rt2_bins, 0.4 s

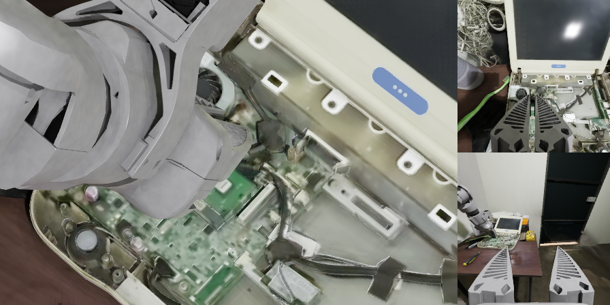R 361 -263 213, 94 0 -34, 1 -100 3, 119. L 703 64 33, 43 -3 -90, -7 -100 0, 10. Camera 447 -143 804, 30 23 -93, 60 -80 -1

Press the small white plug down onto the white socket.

0 128 128 128 128 128 128 3 129 128 128 128 128 128 232
